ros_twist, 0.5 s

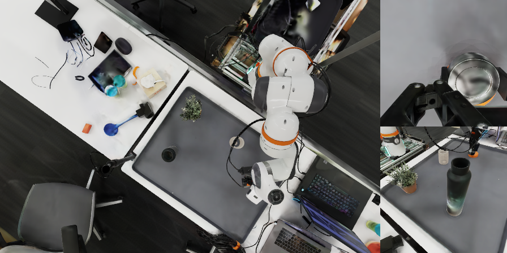R 532 283 32, -2 -1 -100, -65 76 1, 58. Camera 538 -149 1169, -5 -3 -100, -57 82 0

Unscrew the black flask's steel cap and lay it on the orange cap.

twist: {linear: {x: -0.001, y: -0.001, z: 0.000}, angular: {x: -0.01, y: -0.01, z: 0.00}}
gripper: {position: 0.040}
